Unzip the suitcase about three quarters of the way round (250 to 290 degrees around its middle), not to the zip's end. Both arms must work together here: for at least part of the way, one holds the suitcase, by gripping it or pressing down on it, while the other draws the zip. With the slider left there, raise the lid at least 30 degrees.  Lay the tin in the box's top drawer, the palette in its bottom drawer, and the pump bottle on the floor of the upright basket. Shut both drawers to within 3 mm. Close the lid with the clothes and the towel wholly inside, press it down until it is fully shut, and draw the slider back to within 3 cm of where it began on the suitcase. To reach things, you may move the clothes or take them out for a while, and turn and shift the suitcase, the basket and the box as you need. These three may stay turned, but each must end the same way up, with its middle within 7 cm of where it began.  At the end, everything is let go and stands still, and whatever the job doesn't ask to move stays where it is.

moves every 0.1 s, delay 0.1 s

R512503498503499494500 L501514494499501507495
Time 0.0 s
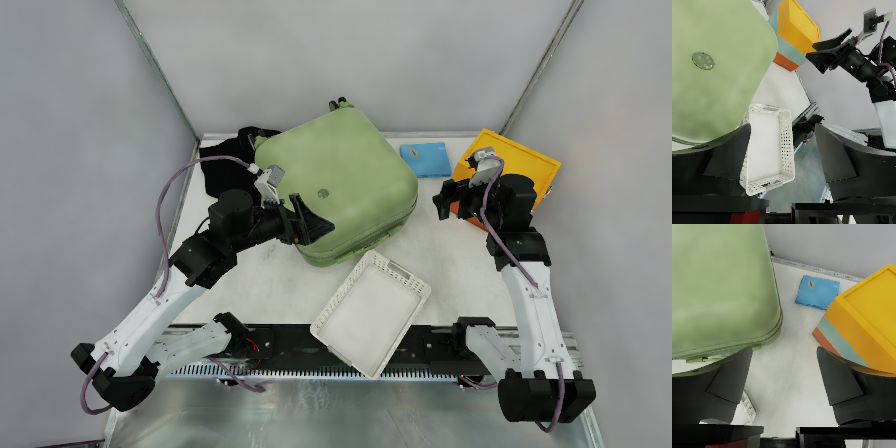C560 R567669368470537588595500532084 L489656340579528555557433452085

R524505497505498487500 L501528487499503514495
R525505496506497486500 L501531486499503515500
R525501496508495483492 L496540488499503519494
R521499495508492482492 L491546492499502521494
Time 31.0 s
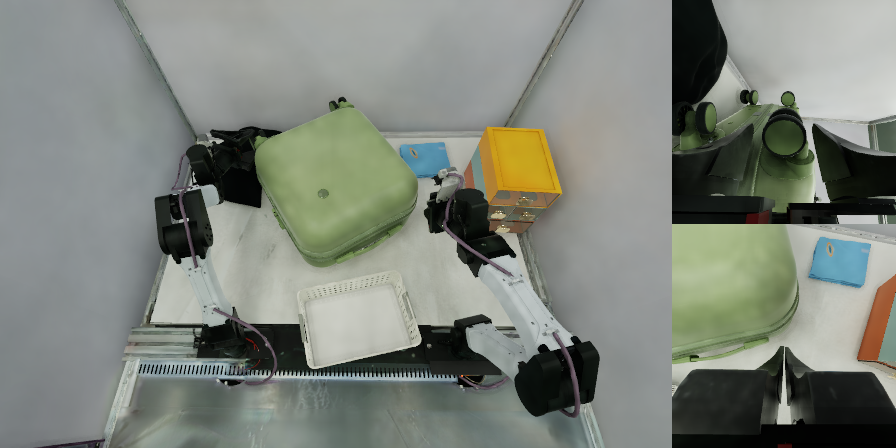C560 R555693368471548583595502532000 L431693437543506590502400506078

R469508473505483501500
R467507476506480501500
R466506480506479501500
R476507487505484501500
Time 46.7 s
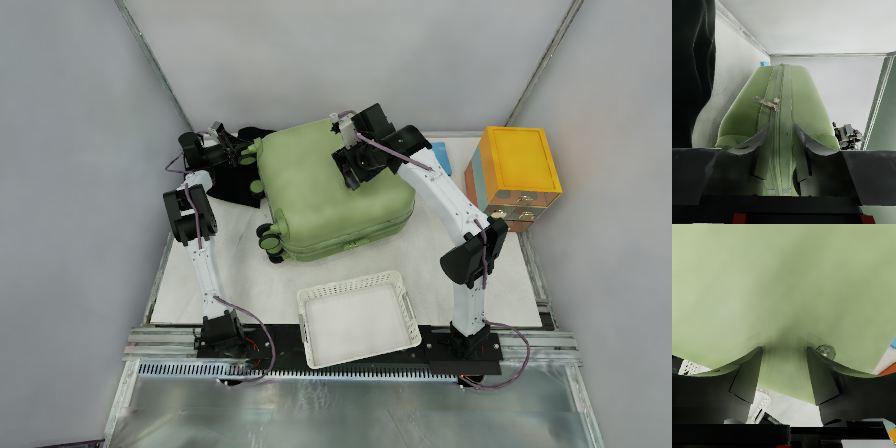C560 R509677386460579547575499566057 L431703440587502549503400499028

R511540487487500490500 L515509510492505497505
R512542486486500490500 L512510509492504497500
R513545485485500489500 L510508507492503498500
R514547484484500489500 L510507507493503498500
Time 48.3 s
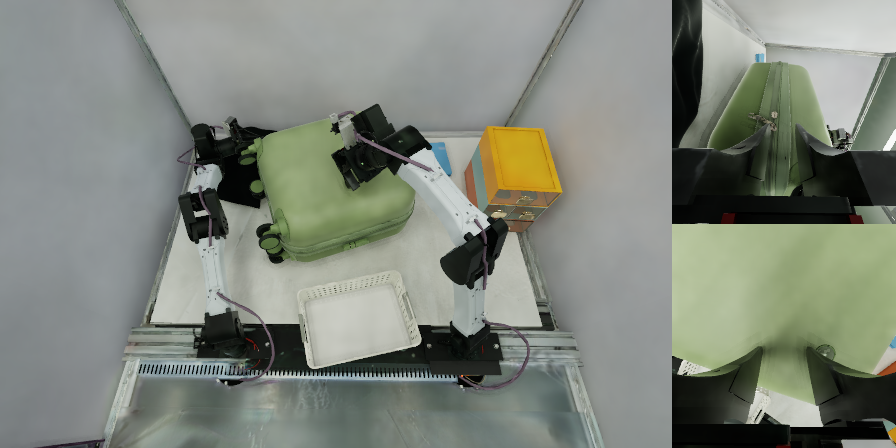C560 R509677386460579547575498566057 L438704445591502542499400506032

R515550482482500488500 L499504500
R515550482482500488500 L499504500
R514550482482500488500 L499503500
R514550482482500488500 L499502501
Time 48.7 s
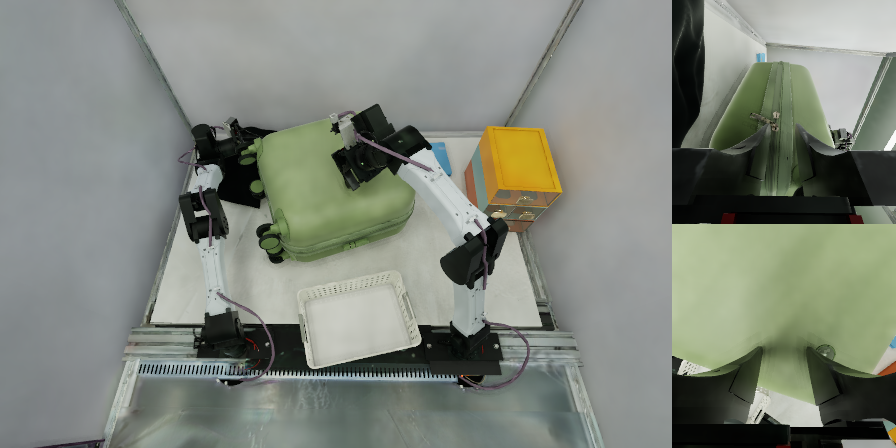C560 R509677386460579547575498566057 L439705445591502541499400507032

R515550482482500488500
R515550482482500488500 L499498501
R515550482482500488500 L499498501
R514550482482500488500 L499498501
R515550482482500488500
R515550482482500488500
R514550482482500488500
R514550482482500488500
R515550482482500488500
R515550482482500488500
R515550482482500488500
R514550482482500488500
R514550482482500488500 L503500499
R515550482482500488500 L506502498
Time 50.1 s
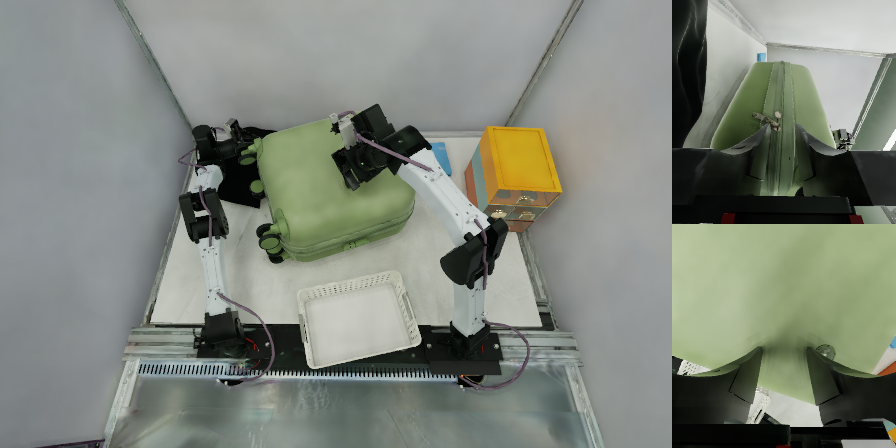C560 R509677386460579547575498566057 L439706445591502541499400507032

R515550482482500488500 L509503497
R514550482482500488500 L511500497
R514550482482500488500 L511492498
R514550482482500488500 L512487498503501500500
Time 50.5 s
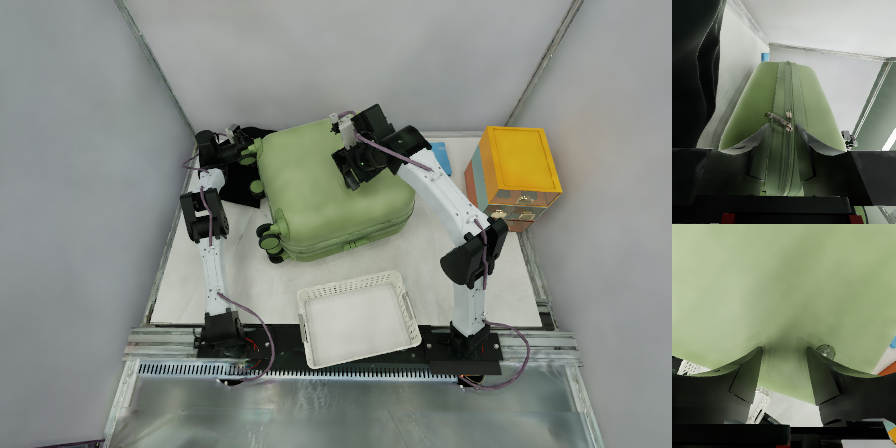C560 R509677386460579547575498566057 L440711444591503542498401510032

R515550482482500488500 L512485498504501500500
R514550482482500488500 L511484498503501500500
R515550482482500488500 L509483498503501501500
R514550482482500488500 L510481498504501501500
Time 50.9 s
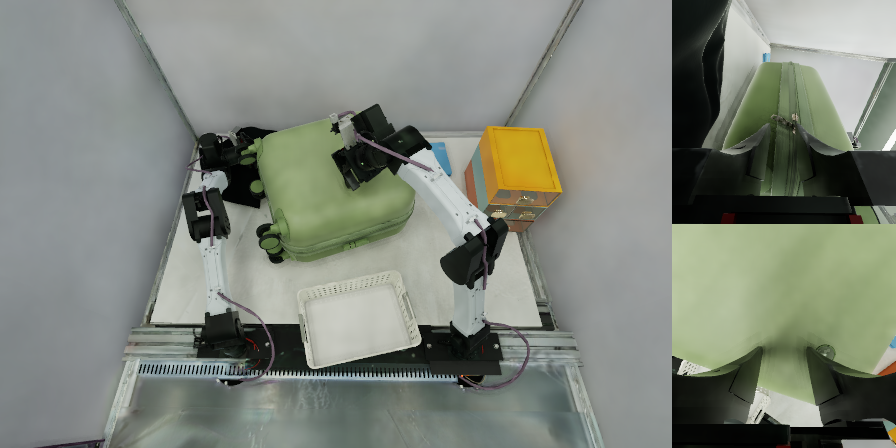C560 R509677386460579547575498566057 L441713444590503543498401510032

R514550482482500488500 L509480498504501501500
R515550482482500488500 L509479498504501501500
R515550482482500488500 L509476498505502501500
R514550482482500488500 L507474498506502501500
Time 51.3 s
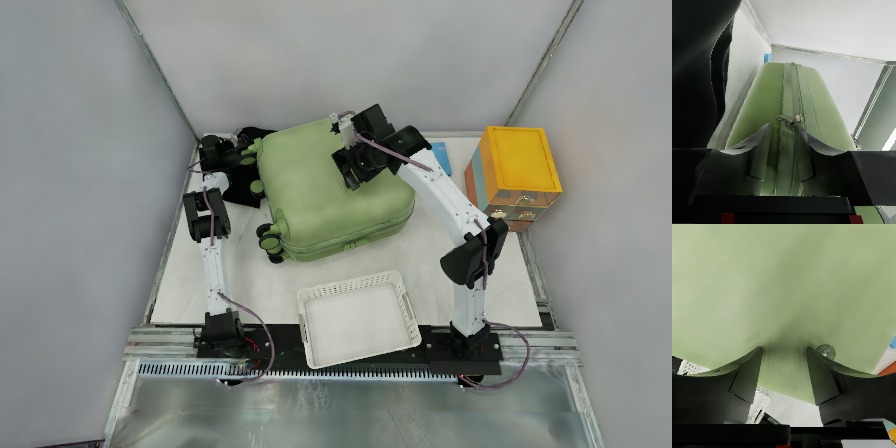C560 R509677386460579547575498566057 L442715444590503543498401512032

R514550482482500488500 L507473498506502501500
R515550482482500488500 L507474498506502501500
R514550482482500488500 L507475498505502501500
R514551482482500488500 L507477497505503501500
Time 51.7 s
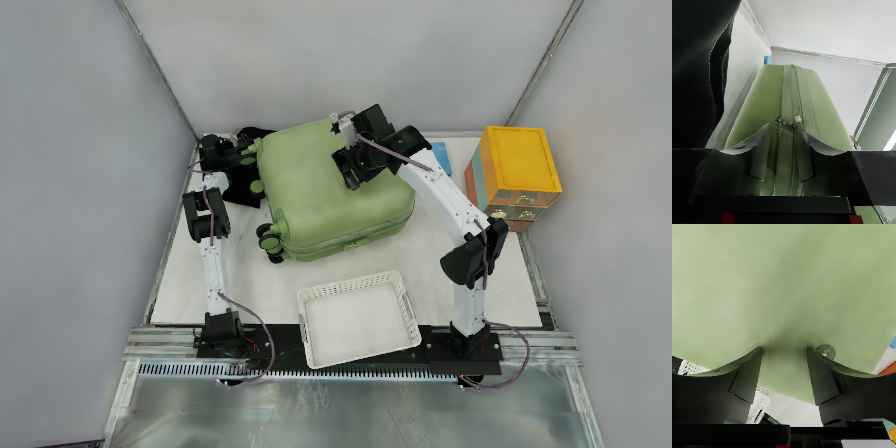C560 R509677386460579547575498566057 L442714445589503545498401512032

R514551482482500488500 L507479496505504501500
R514550482482500488500 L506492496502504500500
R514550482482500488500 L499511498497502499500
R514550482482500488500 L499510498497502499500
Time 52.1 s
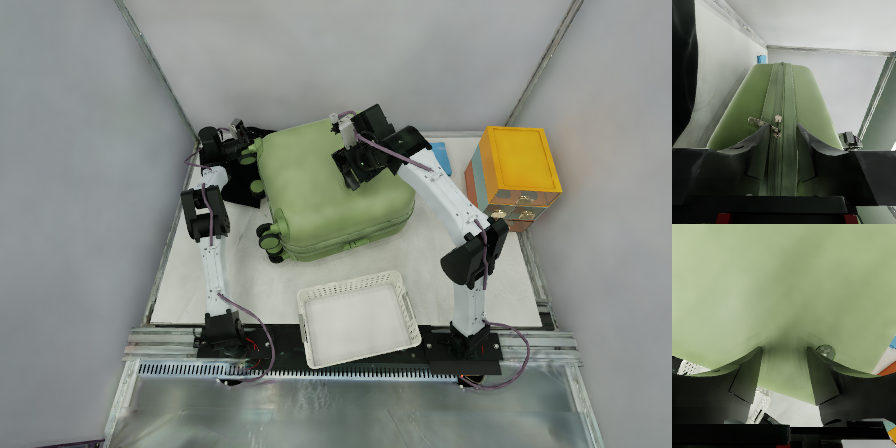C560 R509677386460579547575498566057 L444706444590502543500400504034

R514550482482500488500 L499510498497502499500
R514550482482500488500 L499513498497502499500
R514550482482500488500 L499515497497502499500
R515550482482500488500 L499516497497501499495
R514551482482500488500 L499518498497500499495
R514550482482500488500 L498518499
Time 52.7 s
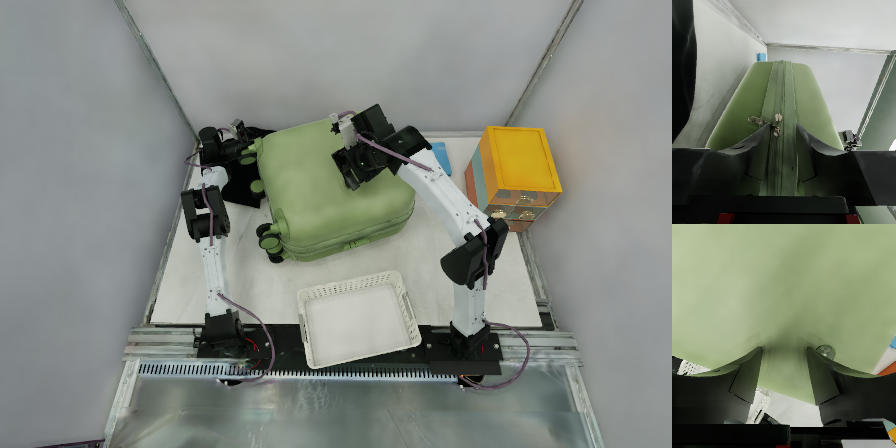C560 R509677386460579547575498566057 L444706444591502542500400504033

R514551482482500488500 L499516499
R514550482482500488500 L498516499
R514551482482500488500 L498516499
R514550482482500488500 L498516499
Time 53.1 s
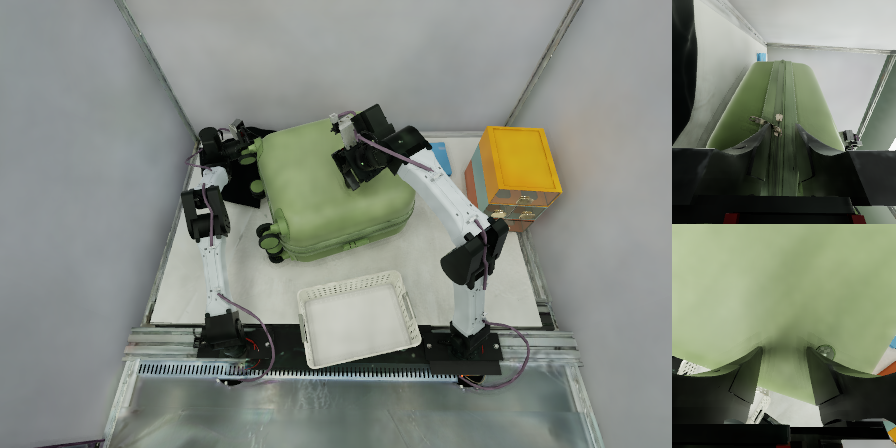C560 R509677386460579547575498566057 L444706444591501542500400504031

R514551482482500488500 L499516499
R514550482482500488500 L498515499
R515550482482500488500 L498515501497498500500
R514550482482500488500 L497513504497497500500
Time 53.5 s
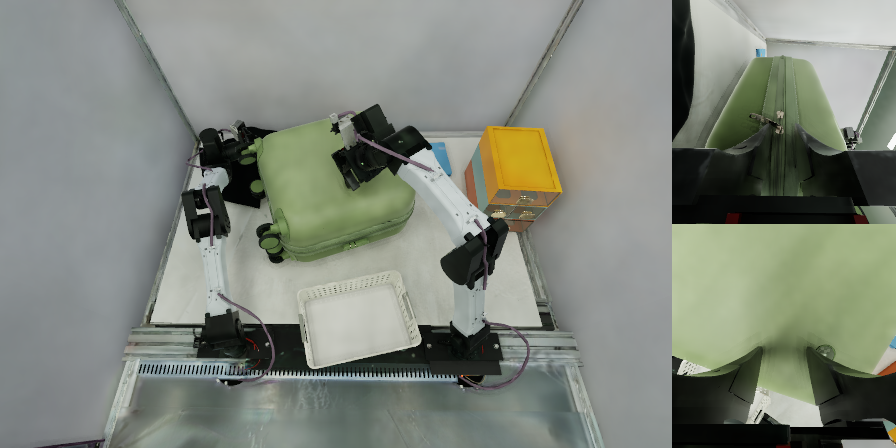C560 R509677386460579547575498566057 L444707442592501540499400504030

R514550482482500488500 L497511504498497500500
R514550482482500488500 L497508504
R514550482482500488500 L497503503
R514550482482500488500 L497500503
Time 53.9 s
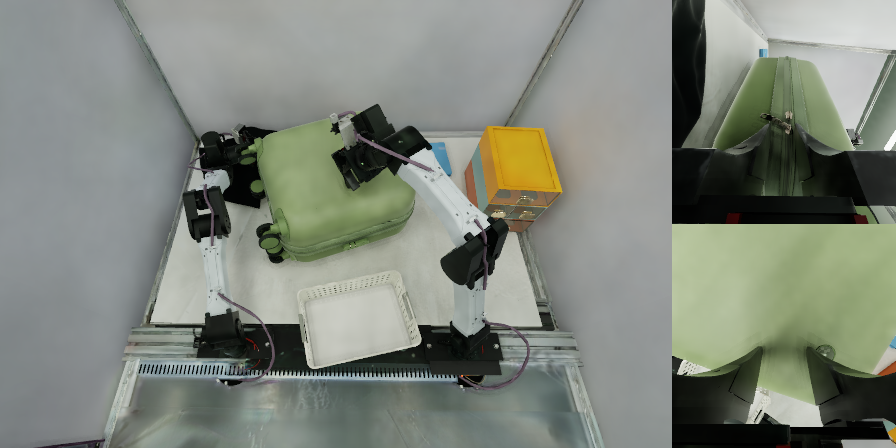C560 R509677386460579547575498566057 L444710442592501540499400507030

R514550482482500488500 L498500503
R514550482482500488500 L498500502
R514550482482500488500 L498500502
R514550482482500488500 L498500502
R514550482482500488500 L499500502
R514550482482500488500
R514550482482500488500
R514550482482500488500
R514550482482500488500 L500494503500499500493
R514550482482500488500 L500488503500499500493
R514550482482500488500 L500488503500499500470
R515550482482500488500 L500490503499499500474
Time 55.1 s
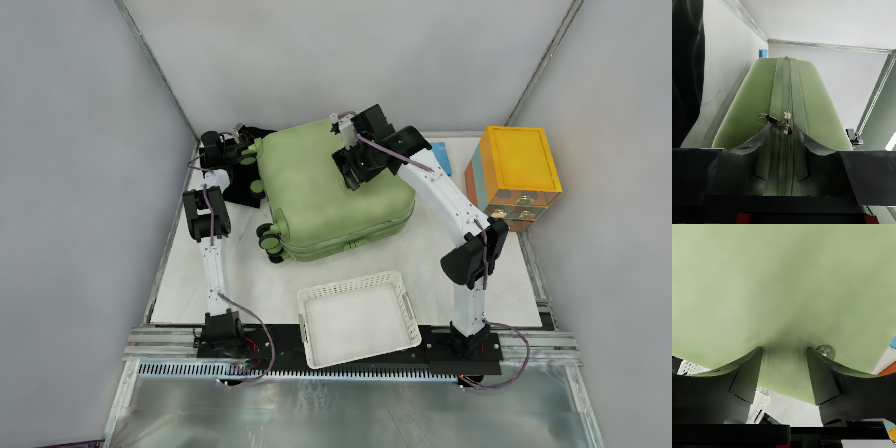C560 R509677386460579547575498566057 L444709442591501540499400506021

R514550482482500488500 L499494503499499500483
R514550482482500488500 L500495503499499500485
R514550482482500488500 L500495503499499500485
R514550482482500488500 L500495503499499500485
R514550482482500488500 L499495503
R514550482482500488500 L499495503
R514550482482500488500 L499495503
R514550482482500488500 L499495503
R514550482482500488500 L499495503
R514550482482500488500 L499495503
R514550482482500488500 L500495503
R514550482482500488500 L500495503
R514550482482500488500 L485495498498498500490
R514550482482500488500 L471495493498497500490
R514550482482500488500 L463496489498496500490
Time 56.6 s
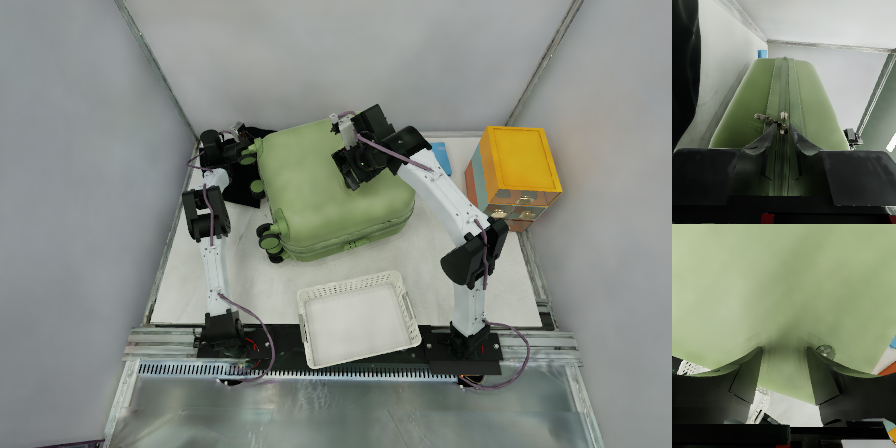C560 R509677386460579547575498566057 L444708442591501541499400505015

R514550482482500488500 L459496477499494502490
R514550482482500488500 L457496467500491503490
R514550482482500488500 L462496457500490504490
R514550482482500488500 L471497452502490504490
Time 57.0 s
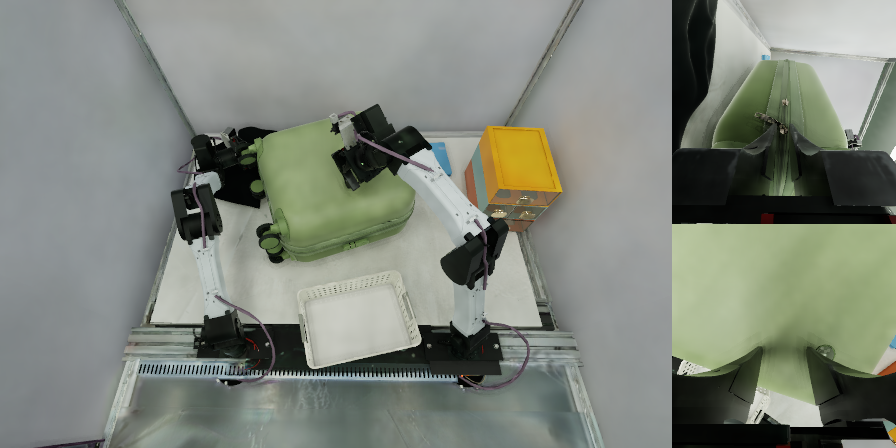C560 R509677386460579547575498566057 L437708437587505549501400508015

R514550482482500488500 L482497463503495503490
R514550482482500488500 L493497465504497503490
R514550482482500488500 L500497468505499503490
R514550482482500488500 L504497465505498504490
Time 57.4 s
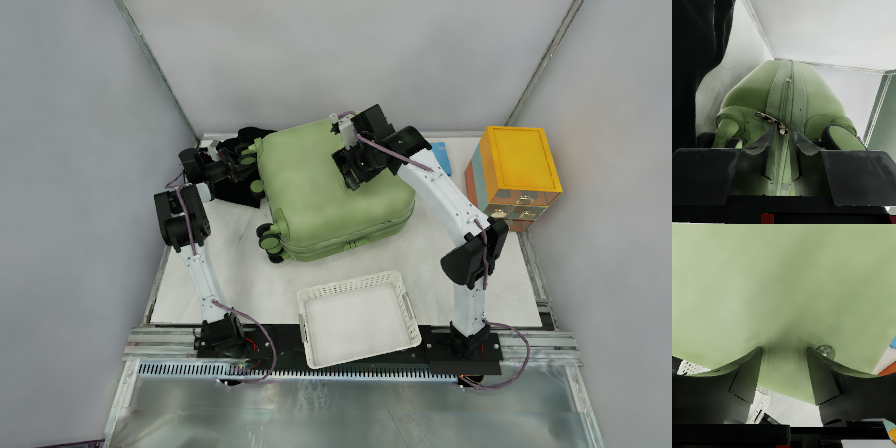C560 R509677386460579547575498566057 L431708427580508559503401510015

R514550482482500488500 L506497471505501503490
R514550482482500488500 L508497475505504502490
R514550482482500488500 L509497478505506501490
R514550482482500488500 L509497477504506501490
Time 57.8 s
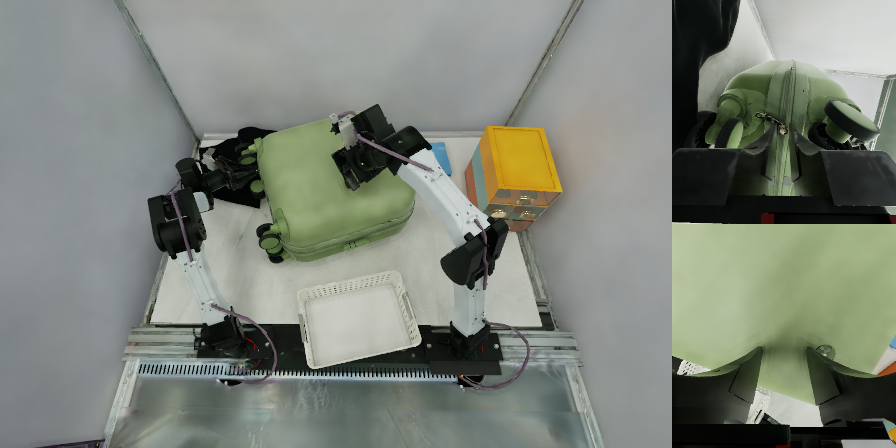C560 R509677386460579547575498566057 L431708420576510564505401509015

R515550482482500488500 L510497478504507501490
R514550482482500488500 L509497479503507501490
R514550482482500488500 L510497480503508500490
R514550482482500488500 L510497479503508500490
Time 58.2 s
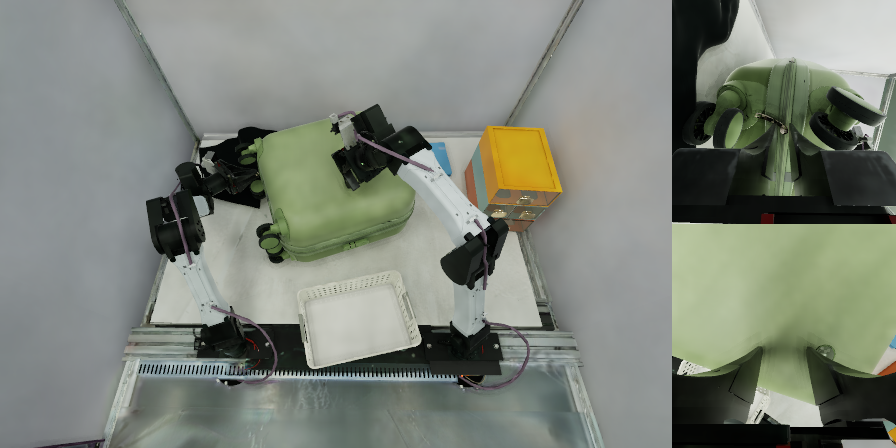C560 R509677386460579547575498566057 L431708417575510565506401509015

R514550482482500488500 L510497479503508500490
R514550482482500488500 L510497481502508500490
R514550482482500488500 L509497484502508500490
R514550482482500488500 L508497487502508499490
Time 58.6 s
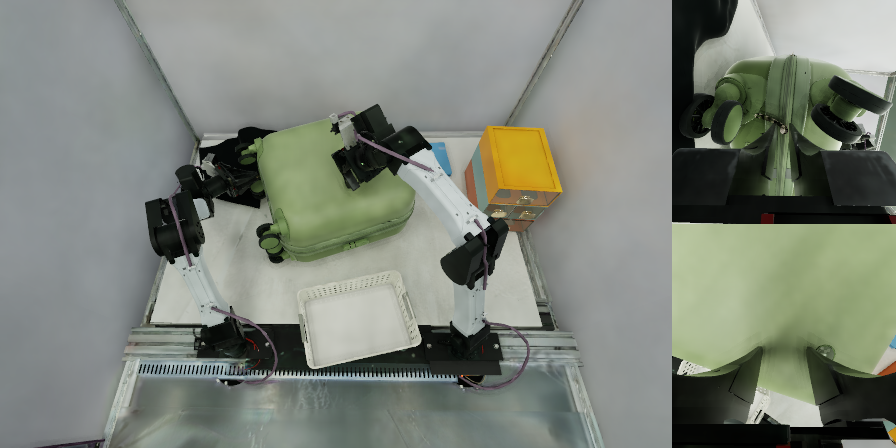C560 R509677386460579547575498566057 L432708415575510566506401508015

R514550482482500488500 L508497487502508499490
R514550482482500488500 L508497487502508499490
R515550482482500488500 L508497487502508499490
R514550482482500488500 L508497488501508499490
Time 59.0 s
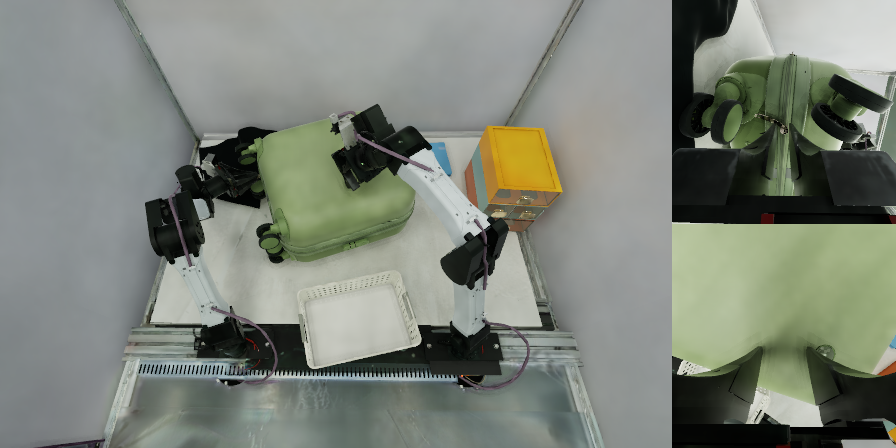C560 R509677386460579547575498566057 L432708415575510566506400508015

R514550482482500488500 L508497488501508499490
R514550482482500488500 L508497488501508499490
R514550482482500488500 L511498477501508499490
R514550482482500488500 L516499467501508499490
R514550482482500488500 L520500454501509500490
R514550482482500488500 L522500447500509500490
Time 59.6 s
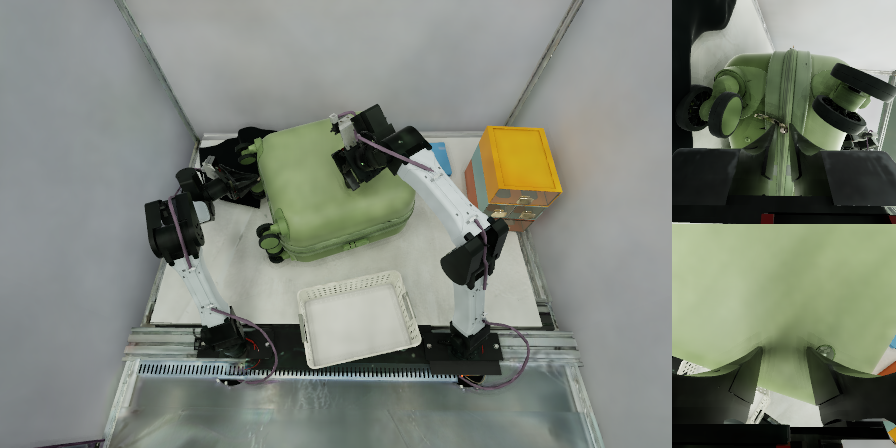C560 R509677386460579547575498566057 L433708411574510566507401507015

R514550482482500488500 L523500444500510499490
R514550482482500488500 L524500442500510499490
R514550482482500488500 L524500441500511498490
R514550482482500488500 L524500440500511498490
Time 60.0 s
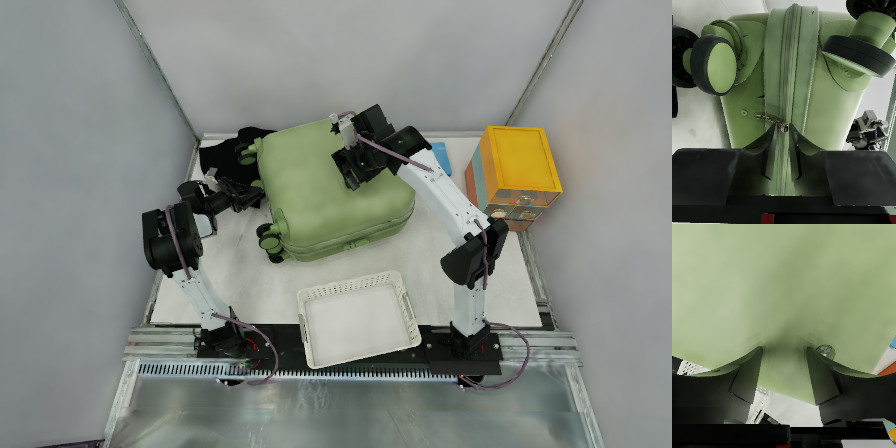C560 R509677386460579547575498566057 L438708399573512567509401508015

R514550482482500488500 L524500440499511498490
R514550482482500488500 L524501439499512498490
R514550482482500488500 L525501439499513497490
R515550482482500488500 L525501438499513497490
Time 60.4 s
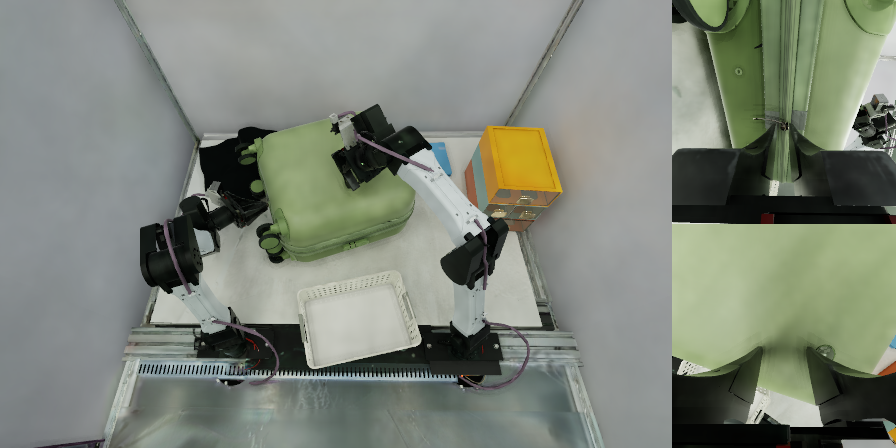C560 R509677386460579547575498566057 L442708385573513567511401507015

R514550482482500488500 L526501437499515496490
R514550482482500488500 L526501436499517495490
R514550482482500488500 L526501438498519494490
R514550482482500488500 L525501440498520493490
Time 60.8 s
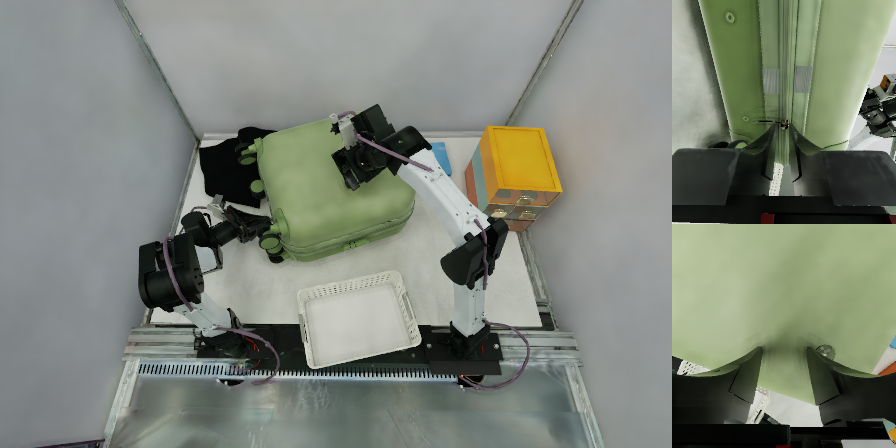C560 R509677386460579547575498566057 L446708372574513566513401505015

R514550482482500488500 L524501444497520493490
R514550482482500488500 L520501455496518493490
R514550482482500488500 L519501460495517493490
R515550482482500488500 L519501463495516492490
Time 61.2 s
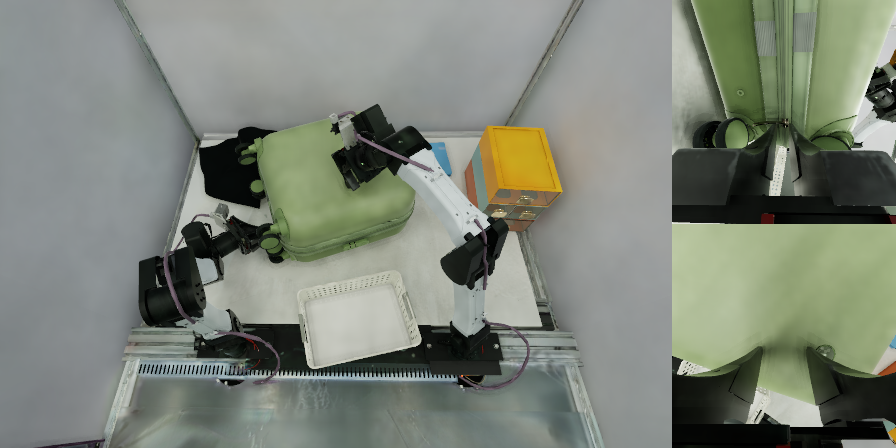C560 R509677386460579547575498566057 L449708363577512562514401502015

R514550482482500488500 L519501464495515492490
R514550482482500488500 L520501465495514492490
R514550482482500488500 L519501467494514493490
R514550482482500488500 L520501468494514493490
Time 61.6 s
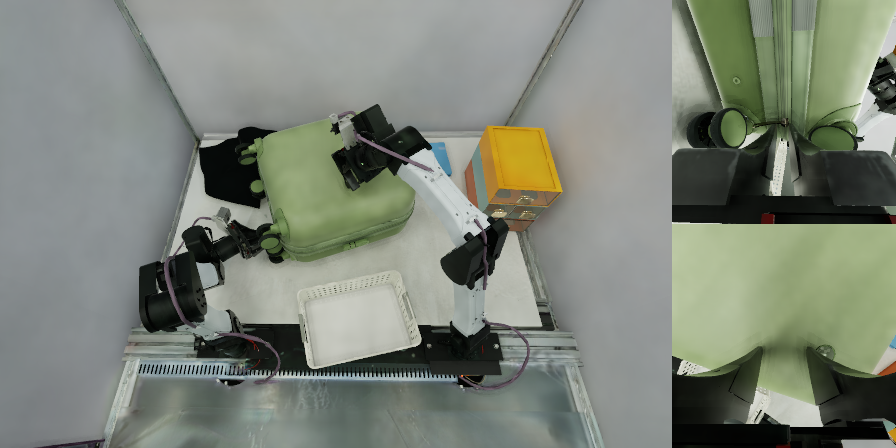C560 R509677386460579547575498566057 L451708359579511561513401501015

R514550482482500488500 L520501468494514493490
R514550482482500488500 L521501468494515493490
R514550482482500488500 L521501470493515493490
R514550482482500488500 L519501473493515493490
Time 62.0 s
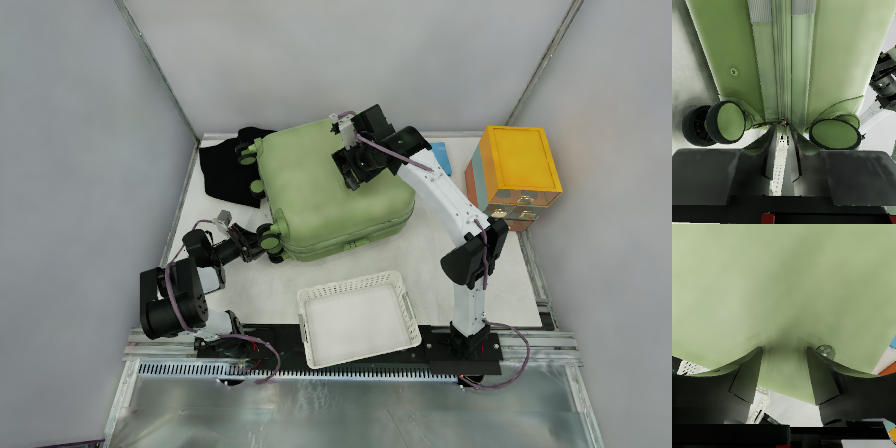C560 R509677386461579547575498566057 L452708357579511560514401501015

R514550482482500488500 L518501475493514493490
R514550482482500488500 L518501476493514493490
R514550482482500488500 L518501476493514493490
R514550482482500488500 L517501476493514493490
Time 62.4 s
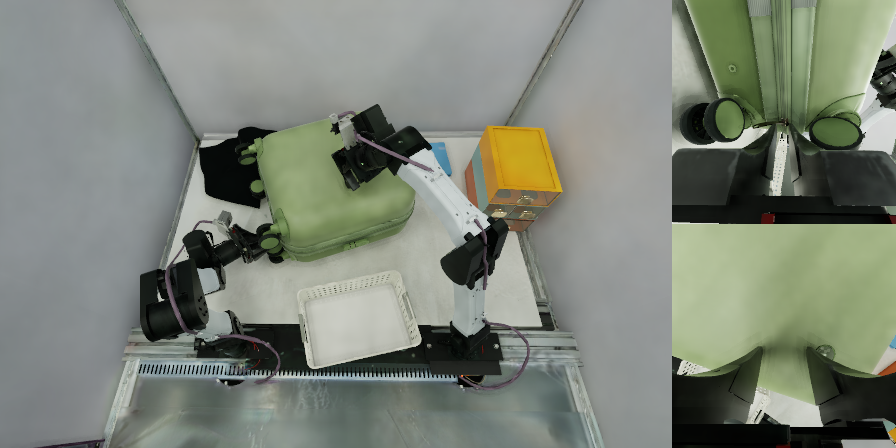C560 R509677386461579547575498566057 L452708356579511560514401501015

R514550482482500488500 L517501476493514493490
R514550482482500488500 L517501476493514493490
R514550482482500488500 L517501477493513493490
R514550482482500488500 L517501477494513493490
R514550482482500488500 L517501477494513493490
R514550482482500488500 L517501478493513493490
R514550482482500488500 L516501479493513493490
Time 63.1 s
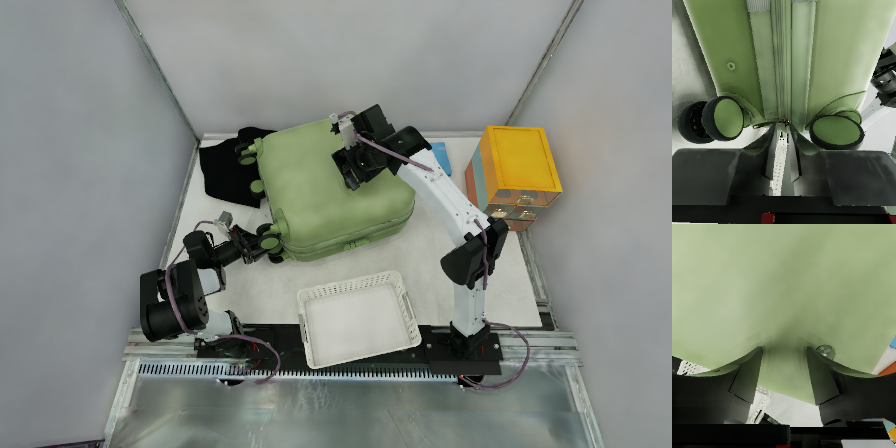C560 R509677386461579547575498566057 L452708356580511559513401500015

R514550482482500488500 L516501479493513493490
R514550482482500488500 L516501479493513493490
R514550482482500488500 L515503479493513493490
R514550482482500488500 L514505480493514492490
R514550482482500488500 L517505478493514493490
R514550482482500488500 L518505476493513493490
R514549482482500488500 L519505476492512494490
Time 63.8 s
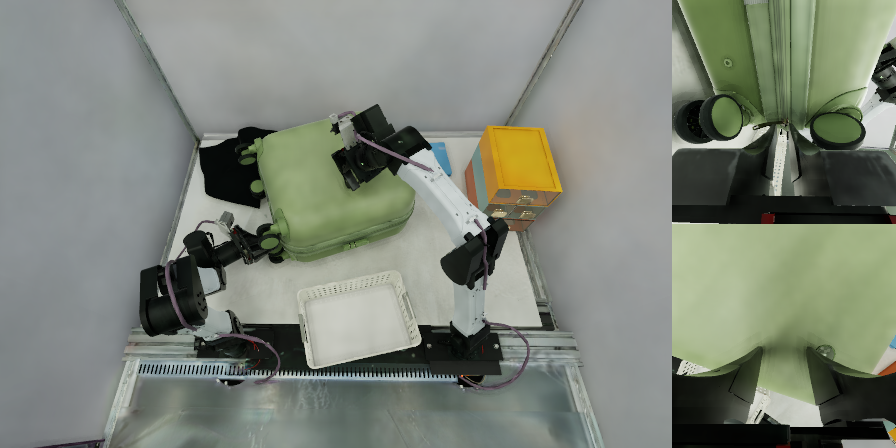C560 R509677386461579547575498566057 L453708355582509557512401499015

R514549482482500488500 L521505475492511494490
R514549482482500488500 L521505475492511495490
R515549482482500488500 L518505478492510495490
R514549482482500488500 L515505482492509496490
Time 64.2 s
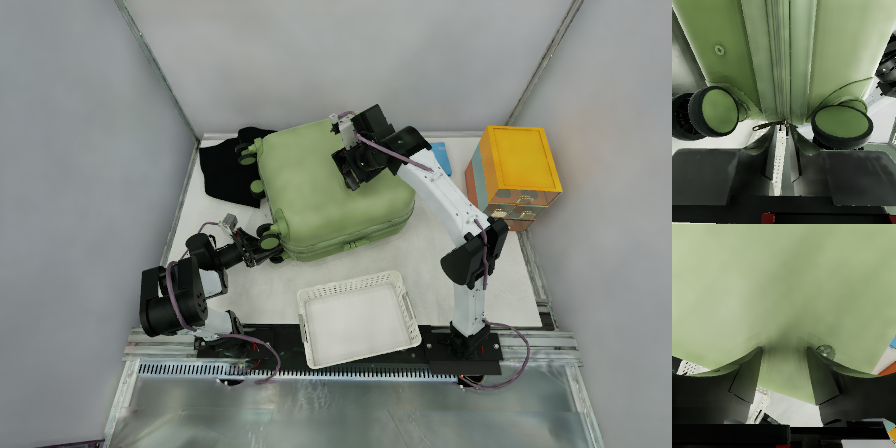C560 R509677386461579547575498566057 L455708352584508554511401498015

R514550482482500488500 L512505486491507496490
R514549482482500488500 L511505487491507496490
R514550482482500488500 L510505488492507496490
R514550482482500488500 L510505488492506496490
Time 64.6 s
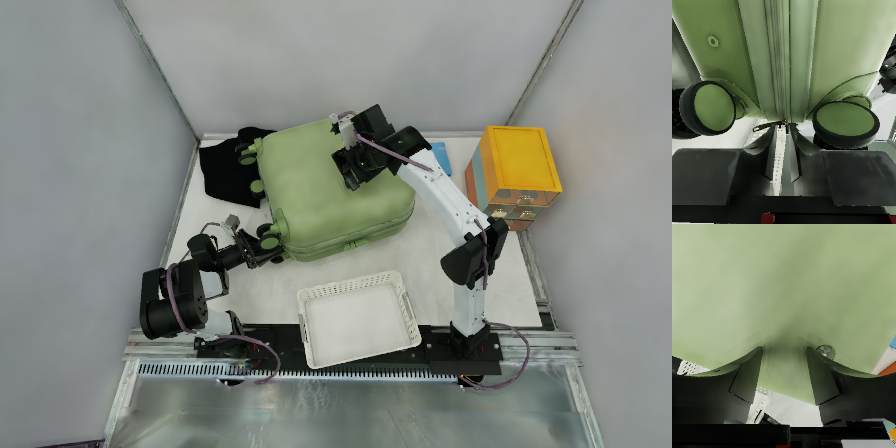C560 R509677386461579547575498566057 L456708351585508553511401499015

R514550482482500488500 L510505488492506496490
R514550482482500488500 L510505488492506496490
R514549482482500488500 L509505489492506496490
R514549482482500488500 L509505489492506496490
R514550482482500488500 L509505489492506496490
R512537485486500491500 L506505493495504497490
R509525488490500493500 L503505498498502499490
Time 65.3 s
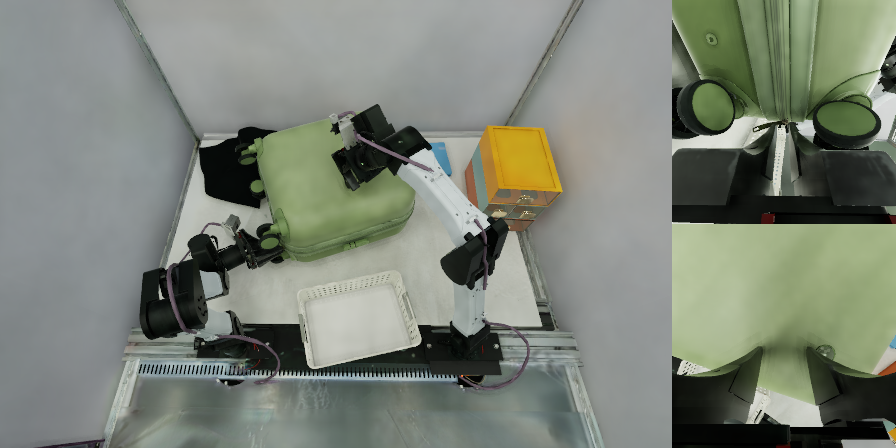C560 R509677386461579547575498566057 L457708350585508552510401498015

R507513491494500496500 L500504502501501500490
R504501494497500498500 L497504505503499502490
R503488490497501499500 L497504505503499502515
R502474488497502500500 L497504504502498502515
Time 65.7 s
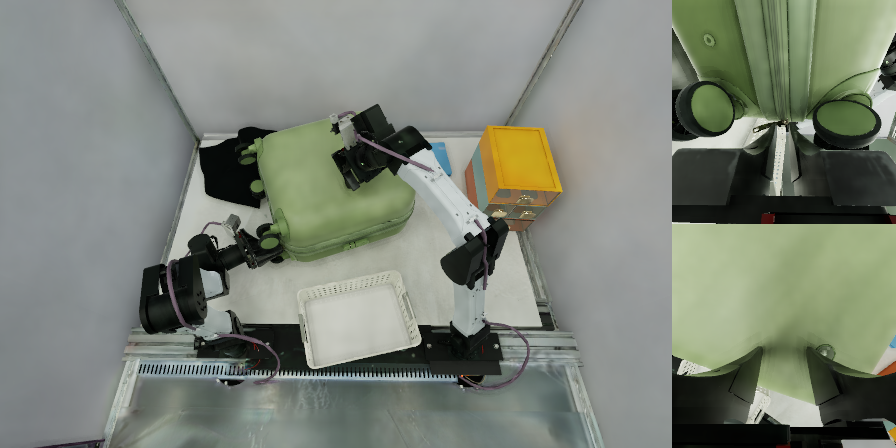C560 R509677385461579547575498566057 L457708350586507551510401497015

R499472491498502502500 L498505504501499501514
R494476489498508508495
R491486485496513512495
R491495476496517516492 L486498495500500499500
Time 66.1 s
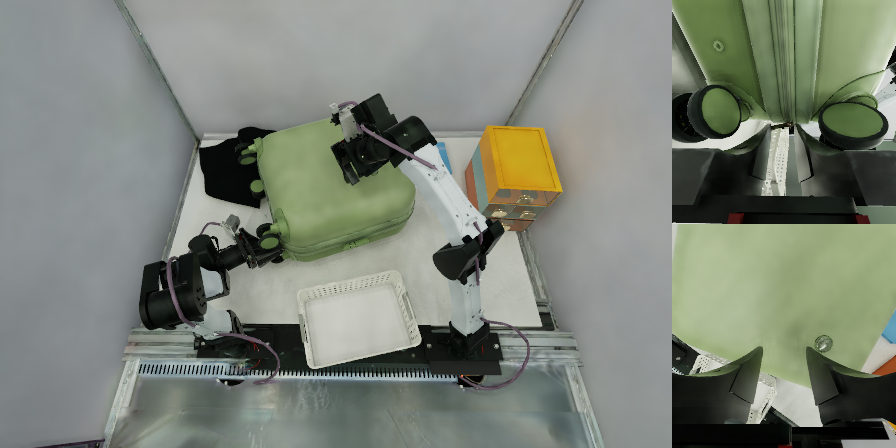C560 R508670382460580546578503562053 L456710351585508553512401495029

R492491469499519520495 L472498490499498499500
R495482472504519522492 L467495504497495499500
R493471481509518524495 L473491516495496497500
R491474490510517523500 L483485527496500495500
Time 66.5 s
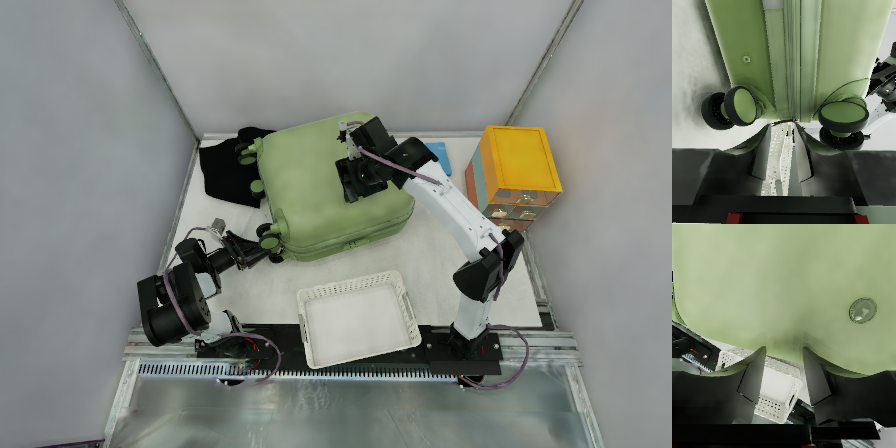C560 R508674370460580545585515550046 L447711353578511562515401498030

R491483497508514517500 L488484525497501495500
R491489496506513516495 L485482531498498495500
R492489494505514516495 L482480536499495496500
R495491488505515517500 L478479544499494497500
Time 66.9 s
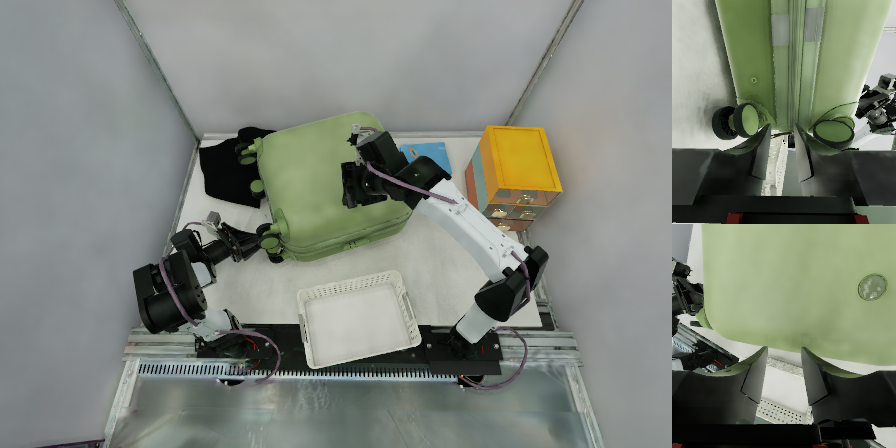C560 R506672365456573552588525540041 L443710360576513564513401504030

R496485492506512515500 L482480536500495498500
R496483489507514518495 L487471528503497504500
R495485486506517521495 L492465519505498509500
R494492479504520523492 L495455516507500515500
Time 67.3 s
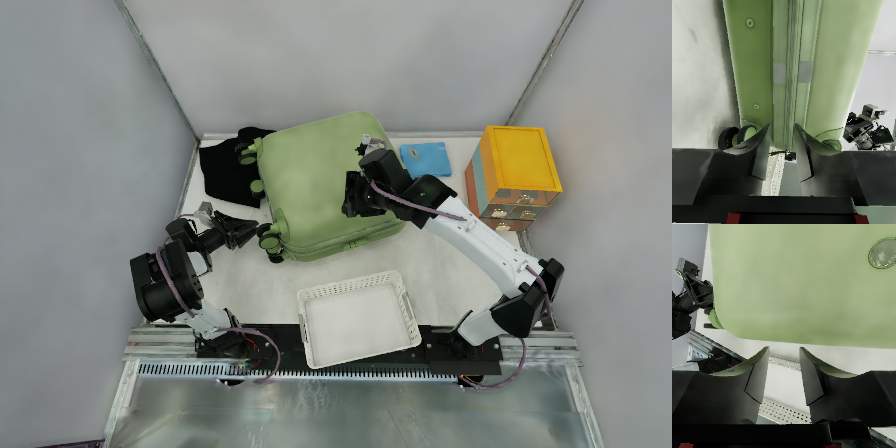C560 R505673359455568558589534530037 L437708370570515570514401508030

R493489477504522525495 L498448513509502521500
R489487483505524526493 L500449510507503523500
R487489488504526527500 L502453506505503523500
R483494493504526528500 L502456504503503523500
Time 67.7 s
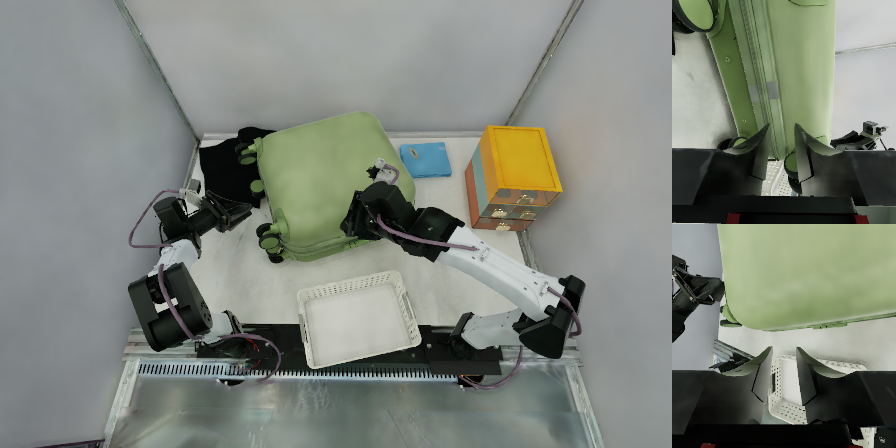C560 R502675347453559566585551514027 L435692376563524573539408496030

R482498496503526529500 L502456504503502524500
R480501499504525529500 L504455504505502524500
R479502502504525530500 L505455503506502525500
R479503504505524531500 L513459501506504524500
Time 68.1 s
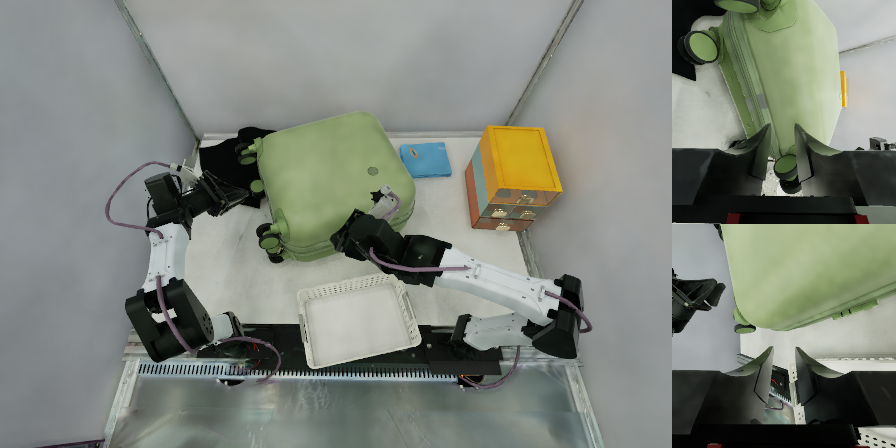C560 R496679342456552573577564501027 L434682379557535574559419493030

R479506505505524532500 L519461500506506524500
R479510505504524531500 L530467498505510523505
R479513504503524531500 L537472497503512523505
R480512503503524531500 L542477497502513522508
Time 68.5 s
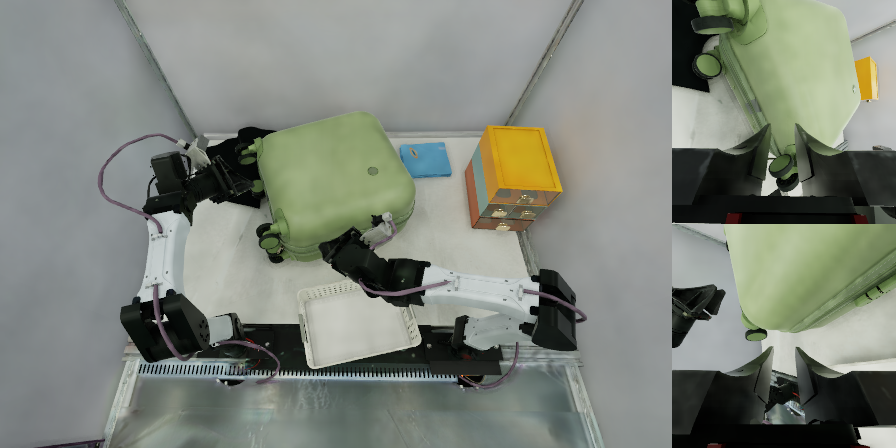C560 R489686340459542581560580490027 L441673380552546572576437485032

R482513502503524531500 L543483499501513522505
R490505505504519525500 L529489500501508515500
R491506505503519525500 L529489499501508515505
R491508506503520526500 L531486499502508515505
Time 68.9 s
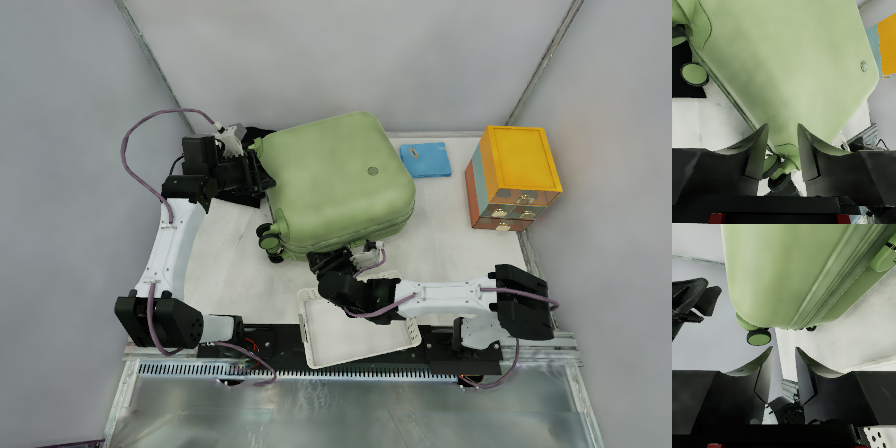C560 R481693338464533587539590482027 L454671378550558564585456473038

R492507504503516521500 L528482501503507512500
R486515504503514517500 L536480500504509512505
R483512508503513515500 L534483499503508514505
R485507508503511513500 L528483501503506511500
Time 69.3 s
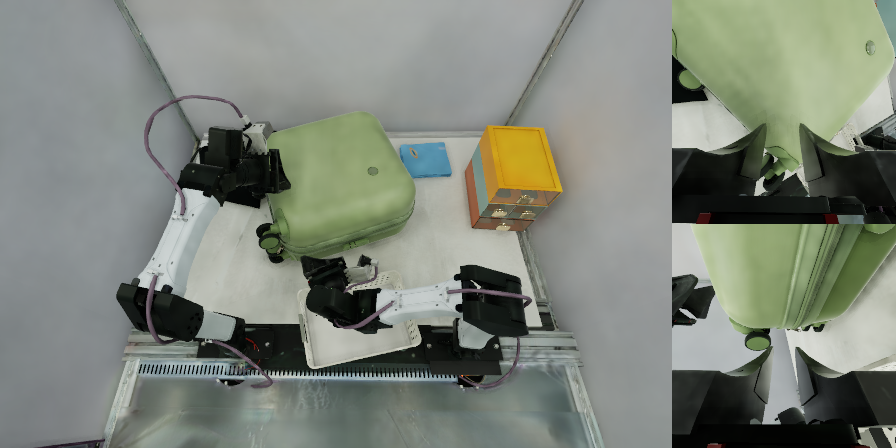C560 R476700337471528592524595479027 L463670378546566560589470464044

R478505511504509510500 L534483498503509512506
R474500514504507508500 L532484497502508513505
R476496515504507507500 L528482498502506510500
R475502517504506504506 L536483499502508511505
